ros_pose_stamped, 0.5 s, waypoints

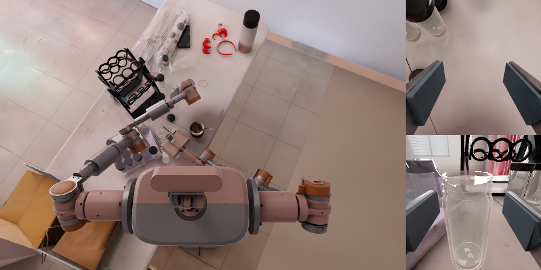R 425 209 67, 63 78 -4, 78 -63 0, 60. L 622 108 130, 31 22 -92, 69 -72 7, 56. Camera -43 -42 1355, 33 1 -94, 1 -100 -1
right_pose: {position: {x: 0.4246, y: 0.2095, z: 0.0669}, orientation: {x: -0.652, y: -0.312, z: -0.624, w: 0.298}}
right_gripper: {position: 0.0604}
left_pose: {position: {x: 0.6218, y: 0.1084, z: 0.1302}, orientation: {x: -0.907, y: -0.373, z: -0.189, w: 0.041}}
left_gripper: {position: 0.0555}

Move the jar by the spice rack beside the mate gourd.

right_pose: {position: {x: 0.3920, y: 0.1600, z: 0.0977}, orientation: {x: -0.674, y: -0.257, z: -0.645, w: 0.250}}
right_gripper: {position: 0.0596}
left_pose: {position: {x: 0.6203, y: 0.1114, z: 0.1287}, orientation: {x: -0.907, y: -0.375, z: -0.187, w: 0.045}}
left_gripper: {position: 0.0557}
